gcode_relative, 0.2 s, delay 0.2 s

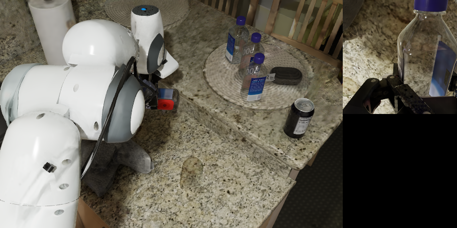R 700 214 135, 5 0 -100, 86 51 4, 62. Camera 4 -232 985, 59 32 -74, 48 -88 0

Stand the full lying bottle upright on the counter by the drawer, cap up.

G91 G1 X0.0 Y0.4 Z-0.4 A0.1 B-0.1 C0.3 S22.6
